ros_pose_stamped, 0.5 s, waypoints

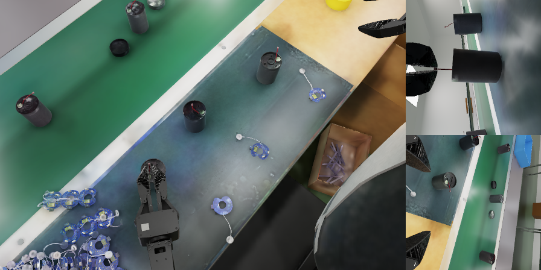R 269 -442 224, 77 32 -55, 38 -92 -1, 92. L 401 142 118, 80 -57 -21, 60 80 11, 3. Camera 175 217 792, 26 -29 -92, -75 -66 0
right_pose: {position: {x: 0.2693, y: -0.4415, z: 0.2242}, orientation: {x: -0.865, y: -0.169, z: -0.462, w: 0.097}}
right_gripper: {position: 0.0924}
left_pose: {position: {x: 0.4009, y: 0.1418, z: 0.1184}, orientation: {x: 0.278, y: 0.728, z: -0.157, w: 0.607}}
left_gripper: {position: 0.0034}

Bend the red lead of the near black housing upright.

left_pose: {position: {x: 0.3963, y: 0.1452, z: 0.1101}, orientation: {x: 0.279, y: 0.702, z: -0.166, w: 0.634}}
left_gripper: {position: 0.0197}
